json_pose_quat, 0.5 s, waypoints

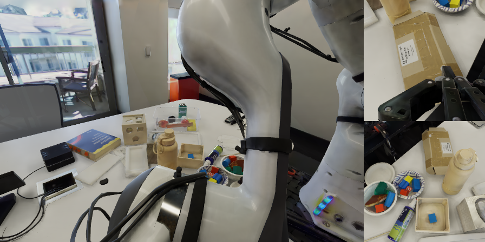R 234 365 194, 48 -56 -67, -84 -53 -16, 0. Camera 22 541 631, 67 -59 -46, -65 -76 2
{"arm": {"position": [0.234, 0.365, 0.194], "rotation": [0.130, 0.785, -0.470, 0.382], "gripper": 0.000}}

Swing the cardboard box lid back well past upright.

{"arm": {"position": [0.208, 0.396, 0.144], "rotation": [0.149, 0.826, -0.374, 0.394]}}
